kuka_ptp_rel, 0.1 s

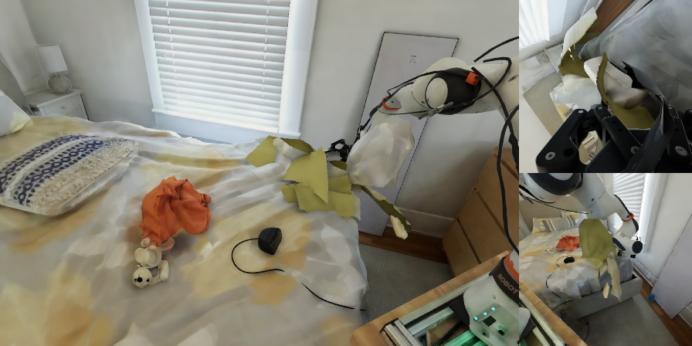R joints -13 62 -6 -83 99 126 156, 770 -82 88, 64 61 -47, -60 0 -80, 57. Camera -68 646 712, 75 -35 -56, -40 -91 4

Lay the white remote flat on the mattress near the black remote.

PTP_REL {A1 -0.20, A2 0.25, A3 0.16, A4 -0.07, A5 0.10, A6 -0.01, A7 0.00}
GRIP(30.0)
